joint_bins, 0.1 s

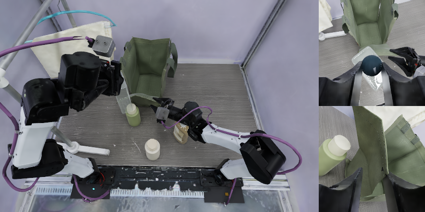R joints 43 79 36 44 -24 -47, 283 21 227, 39 92 1, 63 -27 72, 34. L joints -58 82 133 -79 -38 -17, 223 134 473, 89 -27 -38, -29 -96 -1, 33. Camera -146 -9 909, 52 0 -86, 2 -100 0

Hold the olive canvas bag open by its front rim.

128 128 128 128 128 128 99 128 128 129 128 128 128 0
